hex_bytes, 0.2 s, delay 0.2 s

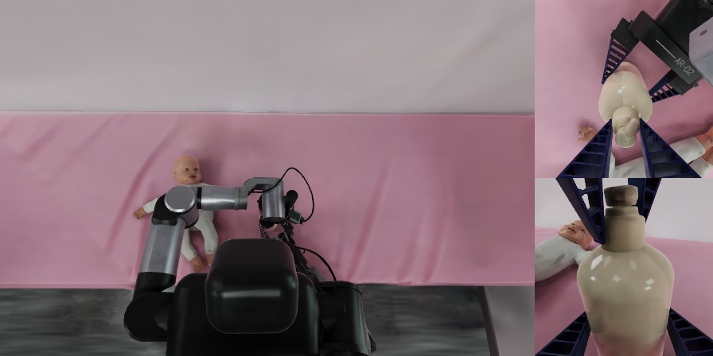R 7 1171 232, -53 10 85, 85 0 53, 73. L 8 1084 228, 0 100 0, -31 0 -95, 31. Camera 1236, 0 94 34, 100 0 0

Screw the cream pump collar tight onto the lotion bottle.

800800800800800800AE48017FF7FB7F17F99C3FFF
